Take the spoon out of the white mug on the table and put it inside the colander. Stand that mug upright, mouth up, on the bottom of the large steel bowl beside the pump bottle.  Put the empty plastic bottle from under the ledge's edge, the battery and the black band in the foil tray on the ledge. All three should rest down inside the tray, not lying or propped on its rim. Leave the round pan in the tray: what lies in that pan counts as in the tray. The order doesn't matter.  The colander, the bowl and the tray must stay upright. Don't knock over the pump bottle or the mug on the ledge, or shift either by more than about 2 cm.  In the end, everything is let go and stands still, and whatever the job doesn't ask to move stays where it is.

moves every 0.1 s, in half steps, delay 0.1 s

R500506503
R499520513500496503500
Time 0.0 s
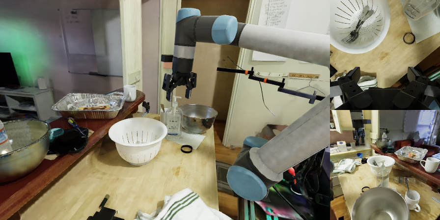C522 R514552406496600503583502556085

R499542528499492504500
R501570547499486507500
R504598565499482510500
R512626580501476514500
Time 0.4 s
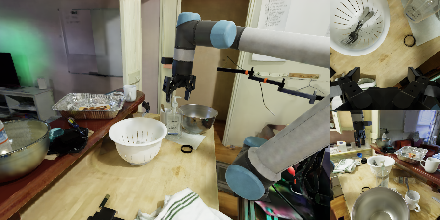C522 R514556409494600503581503558085

R520648589504472517500
R530666596507468519500
R543678597510466519500
R552684592514464520500
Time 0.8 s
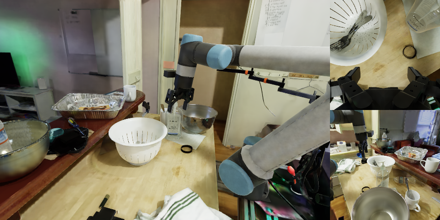C522 R516572419487599503574507567085

R562686581517464520500
R568682571518464519500
R570672557522464517500
R569660542522466514500
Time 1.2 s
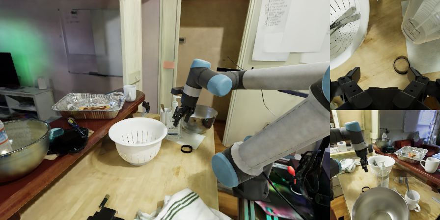C522 R522593430478597507563509578085

R564642530523470513500
R556622518522474509500
R545600510519480506500
R533572502514486505500
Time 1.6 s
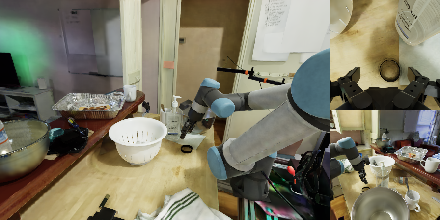C522 R530611435472595513552504586085

R521548500509490502500
R513530498504494501500
R505518497
R503510497
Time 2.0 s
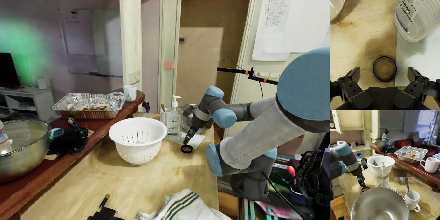C522 R533617436470594516547500588085

R501508496
R501506496
R501506496
R501504496
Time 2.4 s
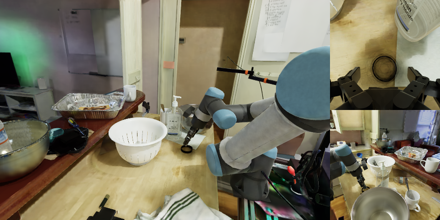C522 R533618436470594516547500588085

hold
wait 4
R499508501
R497518503
R497526503
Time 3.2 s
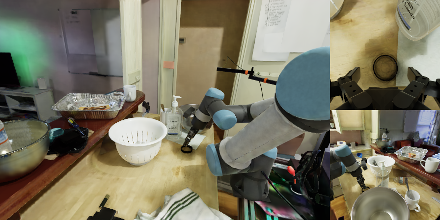C522 R533618435470594516547500588085

R496534504
R496538504
R496538504
R495534503
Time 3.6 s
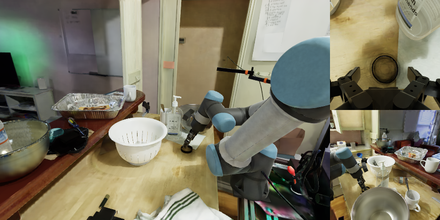C522 R533622436470594516547500588085

R496532502
R496530502
R496528502
R496524502
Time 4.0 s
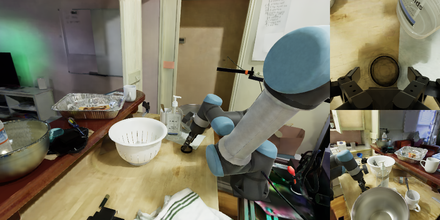C522 R533626436470594516547500588085

R496520502
R497516500
R499510501
R499508501
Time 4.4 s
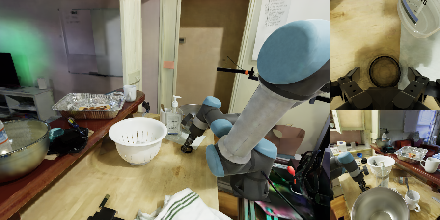C522 R532628436470594516547500588085

R499504501500500500460
R500502500500500500460
R500502500500500500460
hold
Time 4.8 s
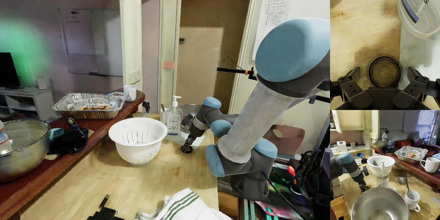C522 R532629436470594516547500588078

R500502500500500500460
R500500500500500500460
R500500500500500500460
R500500500500500500460
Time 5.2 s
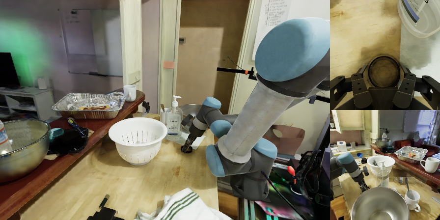C522 R532629436470594516547500588056

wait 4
R500492500
R500484500
R500476500
R499470501
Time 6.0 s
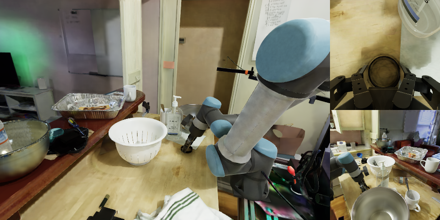C522 R532629436470594516547500588056

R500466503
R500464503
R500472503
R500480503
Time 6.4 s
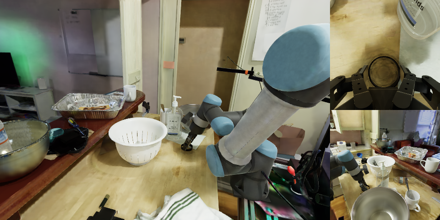C522 R532625436470594515547501588054

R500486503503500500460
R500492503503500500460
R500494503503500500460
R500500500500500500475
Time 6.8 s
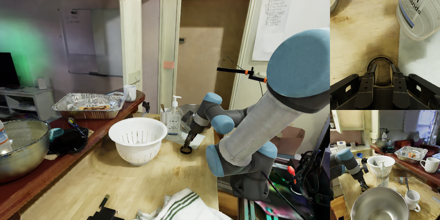C522 R532624436470594516547500588019

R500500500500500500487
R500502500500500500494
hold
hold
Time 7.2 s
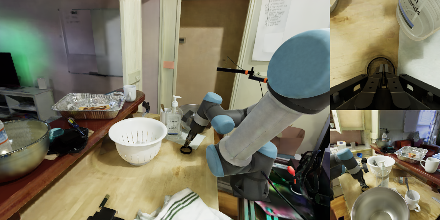C522 R532623436470594516547500588001

R500500497500500500540
R500500494500500500540
R500500494500500500540
R499502492500500500540
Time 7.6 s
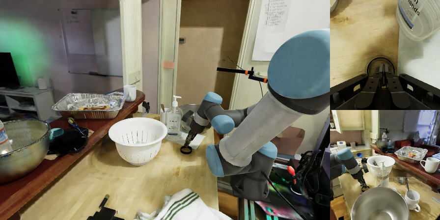C522 R532623436470594516547500588008

R499502492499500499540
R499502489497500500540
R499502489497500500540
R499502489499500501540
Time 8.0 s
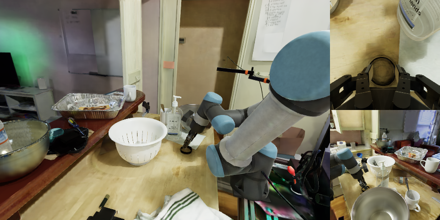C522 R532623435470594516547500588048

R499502489500500500531
R499502489500500500517
R499504492
R499504492
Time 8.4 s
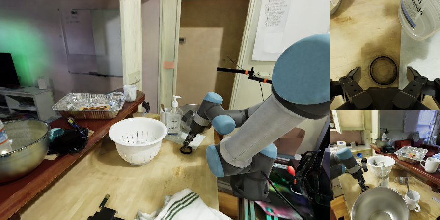C522 R532623435470594517547499588083

R500504494
R500504494
R501504496
R501504496
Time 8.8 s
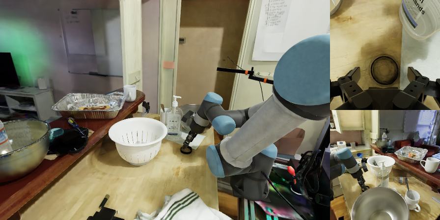C522 R532623434470594516547500588085

R501502499
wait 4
R500506503
R497514503
R496522504
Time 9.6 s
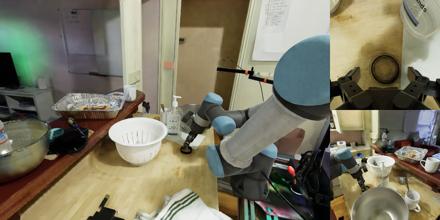C522 R532624434470594516547500588085

R496528504
R496522504
R497522503
R497522503
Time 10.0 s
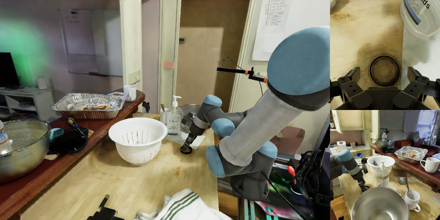C522 R532626434470594516547500588085

R497520503
R497518503
R497514503
R499510501
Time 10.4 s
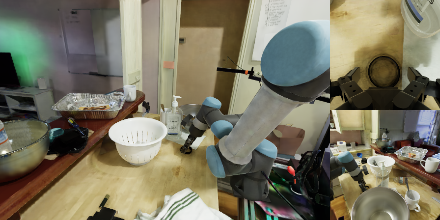C522 R532629435470594516547500588085

R499506501
R500504500500500500460
R500502500500500500460
R500502500500500500460
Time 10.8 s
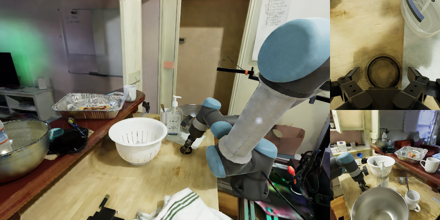C522 R531630435470594516547500588085

hold
R500500500500500500460
R500500500500500500460
R499500499500500500460
